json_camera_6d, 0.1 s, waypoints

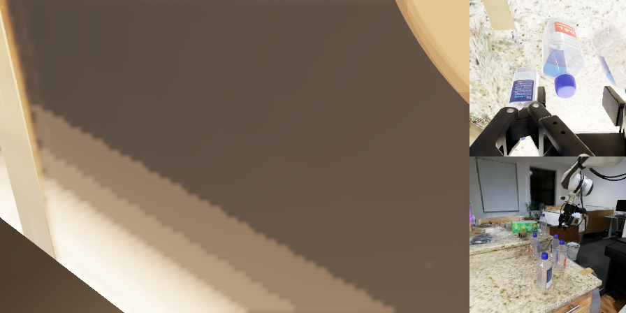R -83 -264 1323, -29 91 30, 66 42 -63, 61. Camera 739, 0 -83 -55
{"arm": {"position": [-0.083, -0.264, 1.323], "rotation": [0.696, -0.021, 0.718, 0.659, 0.416, -0.627], "gripper": 0.061}}

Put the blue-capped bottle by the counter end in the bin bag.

{"arm": {"position": [-0.093, -0.263, 1.318], "rotation": [0.695, 0.013, 0.719, 0.650, 0.416, -0.636], "gripper": 0.061}}
